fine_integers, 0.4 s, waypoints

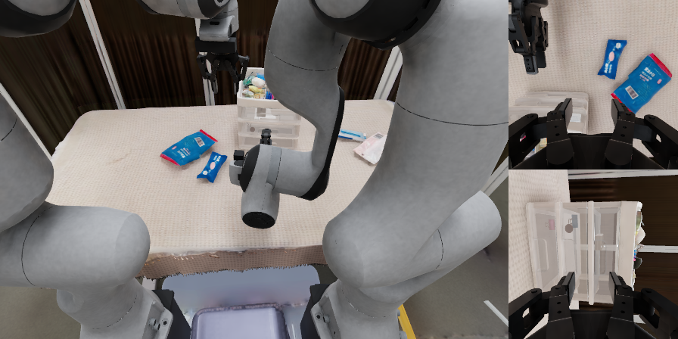R 450 -81 148, 98 -12 -14, 14 -2 99, 40. L 505 34 295, 0 0 -100, 12 99 0, 47. Camera -208 -22 695, 70 -2 -72, -4 -100 0
45018,-8093,14751,13732,12105,10558,3998,50496,3443,29472,1886,31357,16,4657

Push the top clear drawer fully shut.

done
